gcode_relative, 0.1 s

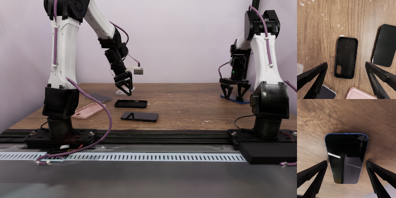R 419 -398 15, -5 3 -100, 39 -92 -4, 88. L 322 134 76, 4 -39 -92, -100 -5 -2, 87. Camera -477 36 303, 95 1 -32, 1 -100 0

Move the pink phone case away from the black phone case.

T2 G91 G1 X-4.9 Y9.7 Z2.0 A1.2 B0.5 C3.8 S88.4
